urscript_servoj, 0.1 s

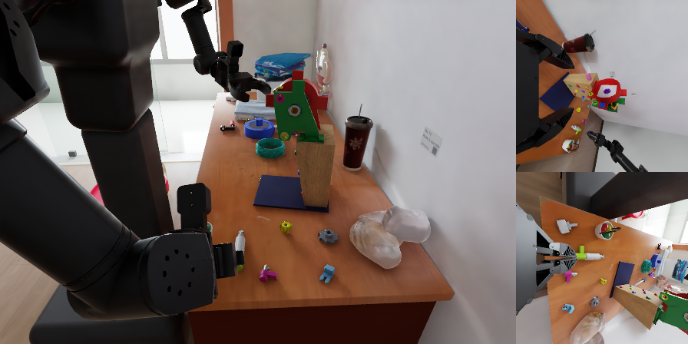R joints 137 -101 -80 -81 -18 -39 21, 264 -328 77, 19 69 -69, 97 -5 22, 0. L joints 81 102 18 -107 54 -50 -3, 354 209 249, 57 -80 -21, -81 -58 1, 85. Camera 307 -780 552, 3 86 -51, 100 -4 -1
servoj([2.3987, -1.7577, -1.3946, -1.4211, -0.3123, -0.6869, 0.3593]) # right
rq_move(255) # right
servoj([1.4096, 1.7797, 0.3197, -1.8719, 0.9399, -0.8642, -0.0511]) # left
rq_move(25) # left

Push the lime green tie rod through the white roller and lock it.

servoj([2.4051, -1.7719, -1.3930, -1.4197, -0.3119, -0.6740, 0.3431]) # right
rq_move(147) # right
servoj([1.4121, 1.7798, 0.3193, -1.8743, 0.9412, -0.8630, -0.0459]) # left
rq_move(23) # left
